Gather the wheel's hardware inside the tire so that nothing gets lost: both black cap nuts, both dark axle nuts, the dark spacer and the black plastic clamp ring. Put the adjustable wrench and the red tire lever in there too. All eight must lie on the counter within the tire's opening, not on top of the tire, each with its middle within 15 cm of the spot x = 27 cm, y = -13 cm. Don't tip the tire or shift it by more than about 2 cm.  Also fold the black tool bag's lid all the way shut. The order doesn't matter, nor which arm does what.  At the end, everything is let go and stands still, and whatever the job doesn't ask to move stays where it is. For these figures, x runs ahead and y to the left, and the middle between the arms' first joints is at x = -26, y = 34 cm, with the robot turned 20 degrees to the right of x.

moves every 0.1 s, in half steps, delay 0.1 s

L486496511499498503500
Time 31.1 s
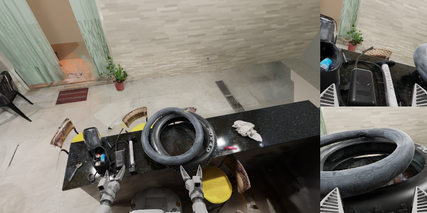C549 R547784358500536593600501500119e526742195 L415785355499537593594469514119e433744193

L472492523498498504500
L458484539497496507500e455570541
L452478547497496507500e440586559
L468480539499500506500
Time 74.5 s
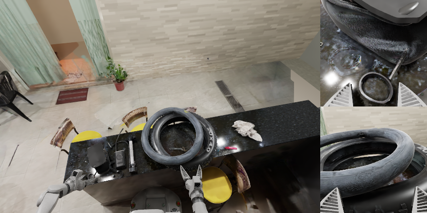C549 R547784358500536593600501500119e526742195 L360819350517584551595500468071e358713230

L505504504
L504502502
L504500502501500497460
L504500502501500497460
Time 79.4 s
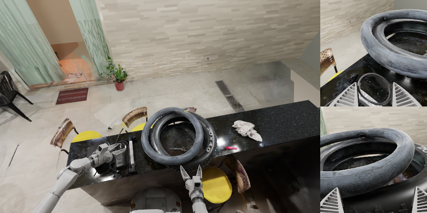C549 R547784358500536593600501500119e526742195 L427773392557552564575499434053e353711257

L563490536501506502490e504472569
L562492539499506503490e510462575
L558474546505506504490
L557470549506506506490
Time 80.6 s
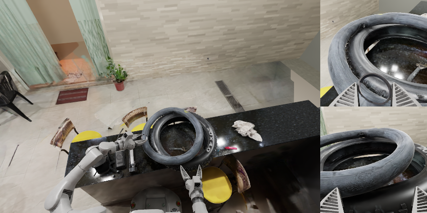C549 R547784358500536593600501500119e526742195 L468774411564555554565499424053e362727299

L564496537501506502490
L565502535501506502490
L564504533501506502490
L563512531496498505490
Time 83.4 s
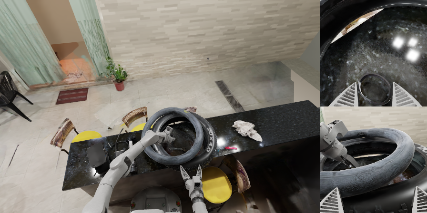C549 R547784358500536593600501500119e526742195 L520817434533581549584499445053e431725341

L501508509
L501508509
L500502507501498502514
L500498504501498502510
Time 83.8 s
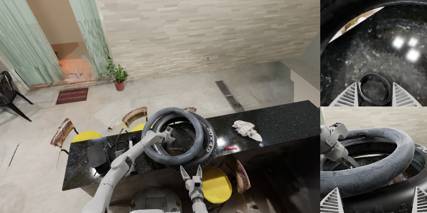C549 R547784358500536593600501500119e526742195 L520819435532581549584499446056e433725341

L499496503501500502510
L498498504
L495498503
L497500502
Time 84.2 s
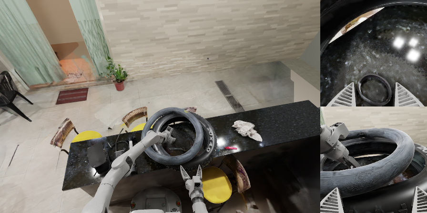C549 R547784358500536593600501500119e526742195 L520818435532581549584500446062e433725341

hold
hold
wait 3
L495480492
L490460485
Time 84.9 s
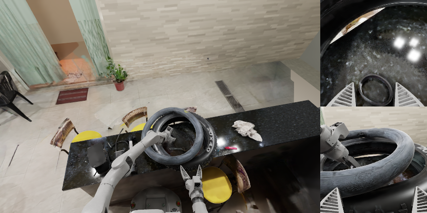C549 R547784358500536593600501500119e526742195 L519815435531581550584501446062e430725341

L482436471
L473422461
L456416450502500496500
L445418443507500493500
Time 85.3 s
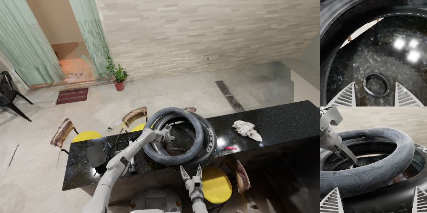C549 R547784358500536593600501500119e526742195 L515800429532580551584500446062e420730339

L429432436512500492500
L422442433515500490500e382548449
L427460442513500491500e386526452
L428466461513496491500
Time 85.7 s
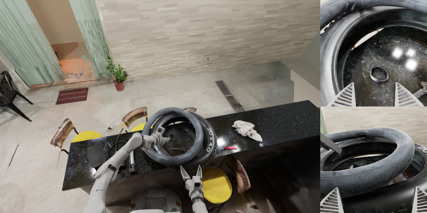C549 R547784358500536593600501500119e526742195 L500785417538571559584500446062e400739330

L437468464512496492500
L466488472507498496500e440488472
L462490474506500494500e433476469
L444472479509498492500
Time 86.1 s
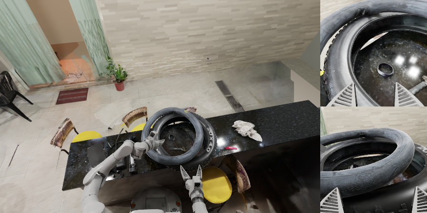C549 R547784358500536593600501500119e526742195 L493781412540566563584500446062e387740323

L432474472512498492500
L435488468505496497464
L430494469499494498464
L431492470497494499480e444464453
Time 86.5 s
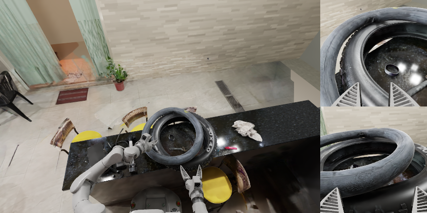C549 R547784358500536593600501500119e526742195 L480776407540562568586500449021e374737312

L430496471497494499500e442456449
L427494478498494501500
L428498477498494501500
L430504476497494499500
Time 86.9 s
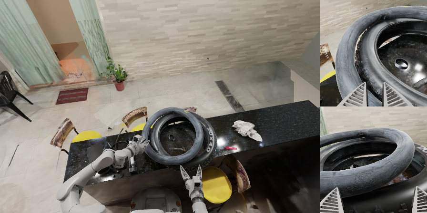C549 R547784358500536593600501500119e526742195 L466774403537562569588501452024e364729302

L427508475496494500500
L428512477496494500500e463446434
L428512477496494500500
L427514478496494500500
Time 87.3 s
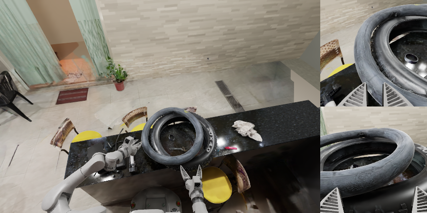C549 R547784358500536593600501500119e526742195 L450773400534562570590500456024e357720287

L428516477496494500500e484464430
L427520475494494502500e489482431
L427540468491494501500
L427540468491494501500
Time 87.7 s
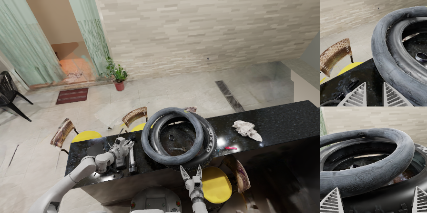C549 R547784358500536593600501500119e526742195 L437770399531561573592501460024e354716276

L431546463489494502500e501568445
L432536467491494501500e504578450
L434518478496494498500
L434516478496494498500
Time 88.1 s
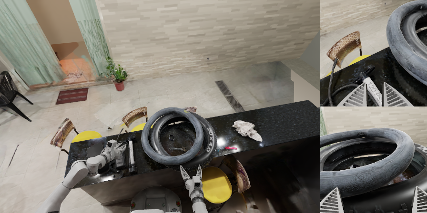C549 R547784358500536593600501500119e526742195 L420774394527564572593501464024e354724264

L432518475494494499500
L433516476494494499500e500498452
L432516479494494499500e499486453
L432518479494496499500
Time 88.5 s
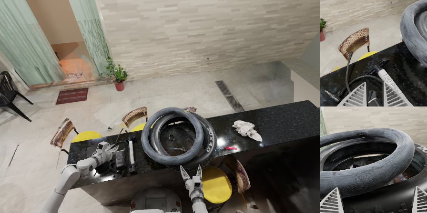C549 R547784358500536593600501500119e526742195 L408775391524565572595500468024e355728256

L432514479497494499500
L432514479497494499500
L432512479497494499500e499474461
L431510480496494500500e497462462
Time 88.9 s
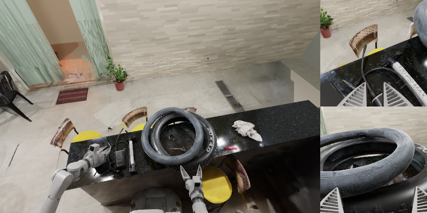C549 R547784358500536593600501500119e526742195 L393776388521565573596500472024e356727249

L435518480496496500500
L433514481497496499500
L433510484499494498500
L433510484499494498500e502476473
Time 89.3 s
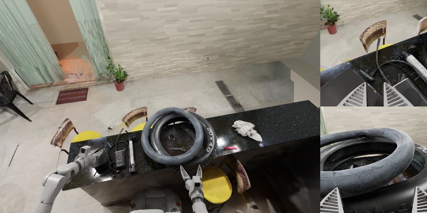C549 R547784358500536593600501500119e526742195 L379778385518567572597500475024e356723243

L430510483497494499500e500472474
L433518481
L434516483497496499500
L433516484499494498500
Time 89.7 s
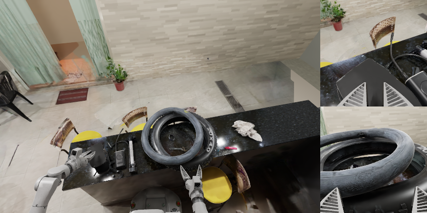C549 R547784358500536593600501500119e526742195 L363781381516568571598500479024e356720238

L433516484500492500500
L432520482496488500500
L433524481490484499500
L433526481488482500500
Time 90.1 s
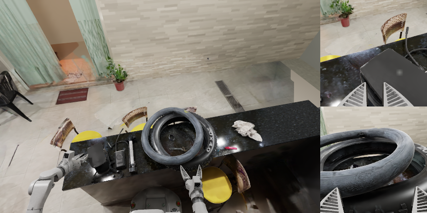C549 R547784358500536593600501500119e526742195 L351785378510571570599500486024e356719237

L440528484488482500500
L444534483488482500500e494482516
L447536484487482499500e494478516
L449544487488482500500
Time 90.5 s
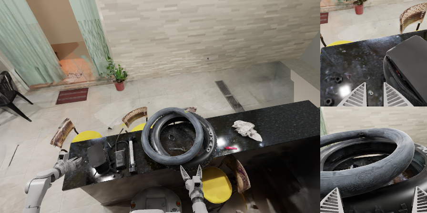C549 R547784358500536593600501500119e526742195 L338791374501576565600499500024e355718240

L454552491488482500500
L460546497490484499500
L475524502493490500500e494482525
L487520509e496480519
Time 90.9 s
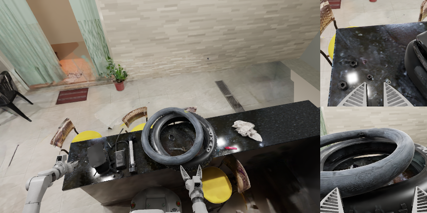C549 R547784358500536593600501500119e526742195 L330801372494581558599500511024e354716245

L493528512
L496530512
L494520513
L494512513
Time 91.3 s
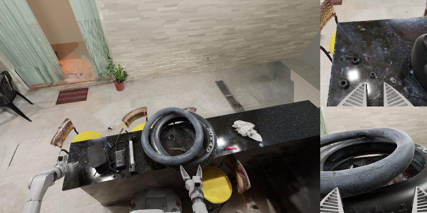C549 R547784358500536593600501500119e526742195 L329807374494582557599500511024e354715248

L496508512
L496508509
L498506508
L498506508
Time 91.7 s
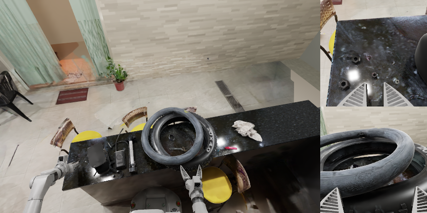C549 R547784358500536593600501500119e526742195 L328810374494582557599500511024e354715249

L499506510
L499506510
L500500507e500510500
L500496507e501510497
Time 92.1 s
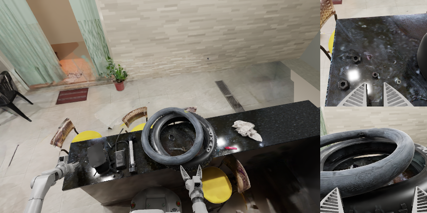C549 R547784358500536593600501500119e526742195 L327811375493581558599501511024e354715250

L503496505
L504498502
hold
hold
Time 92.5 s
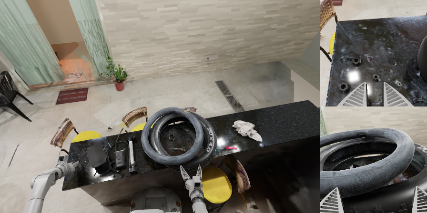C549 R547784358500536593600501500119e526742195 L328812376494582557599500511024e354716252

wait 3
L499514517
L497530533
L495518544
L492502543
L493502533e501514521
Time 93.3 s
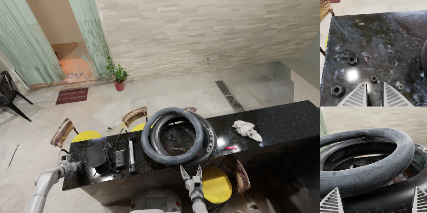C549 R547784358500536593600501500119e526742195 L328817380494582557599500510024e353716256

L494502525e501522513
L498500523
L498502515
L496500512
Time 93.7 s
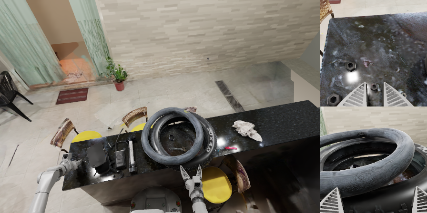C549 R547784358500536593600501500119e526742195 L327820383494582557599500511024e354719260

L498500511
L499500510e502522499
L499498510e502524496
L503496508503500498476
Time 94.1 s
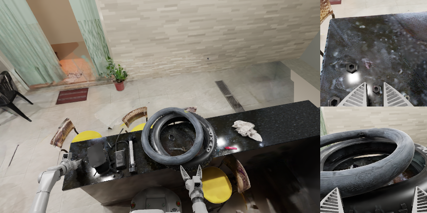C549 R547784358500536593600501500119e526742195 L327820384494581558599500511017e354720260

L502496503502500499476
L499496503502500499491
L499498503500500500491
L499498503500498500491
L501492497
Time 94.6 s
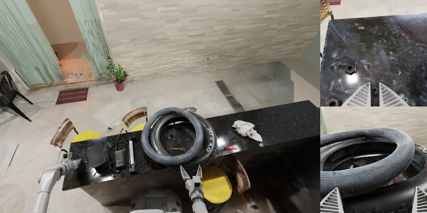C549 R547784358500536593600501500119e526742195 L327819385493581558599500511010e354721259

L504488491
L504478476
L505468466
L511448458503508501491
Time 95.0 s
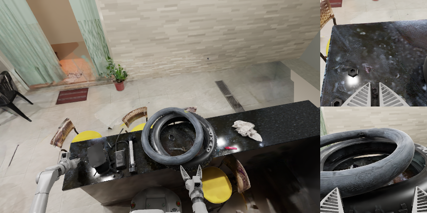C549 R547784358500536593600501500119e526742195 L327810382494580560599500510010e354720253

L514430455506514501491
L526422455506516498491
L535414461506516498491
L536420470504514500491
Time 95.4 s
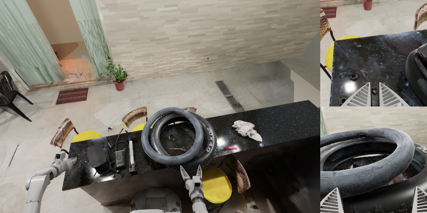C549 R547784358500536593600501500119e526742195 L331792377500575566600500500010e355718244

L534432479503512501491
L519466488501508502491
L506494494
L500506496
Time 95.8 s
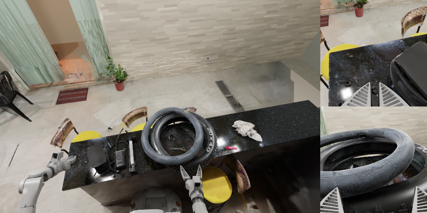C549 R547784358500536593600501500119e526742195 L335784375504575567600500495010e355716239

hold
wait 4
L518494505506504498491
L537490510512508497491
L556486514518512495491
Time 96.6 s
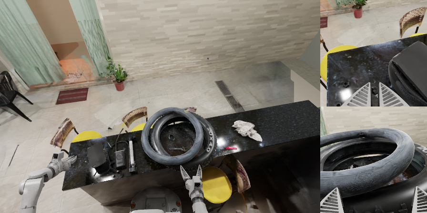C549 R547784358500536593600501500119e526742195 L340782376507570571600499491010e356718237

L566486517521516496491
L551490513517512496491
L551490513517510496491
L561488518521514496491
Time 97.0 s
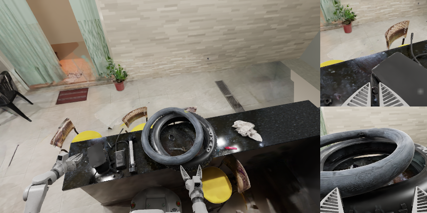C549 R547784358500536593600501500119e526742195 L352780379516561578598499481010e359723232

L564486519521516496491
L562486520517514496491
L567486519515512498491
L568486521513512499491
